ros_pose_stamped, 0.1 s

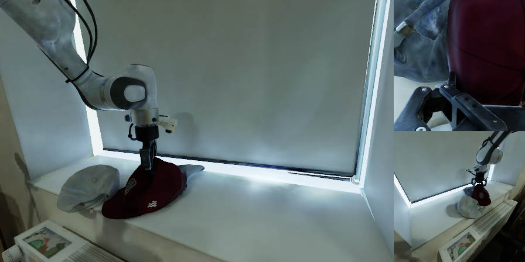R 613 -104 84, 0 1 -100, -94 -33 0, 76. Camera 69 -460 362, 92 31 -23, 30 -95 -7
pose: {position: {x: 0.6132, y: -0.1045, z: 0.0836}, orientation: {x: -0.817, y: 0.577, z: 0.003, w: 0.002}}
gripper: {position: 0.0759}

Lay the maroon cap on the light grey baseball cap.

pose: {position: {x: 0.6156, y: -0.1095, z: 0.0986}, orientation: {x: -0.817, y: 0.576, z: -0.029, w: -0.017}}
gripper: {position: 0.0364}
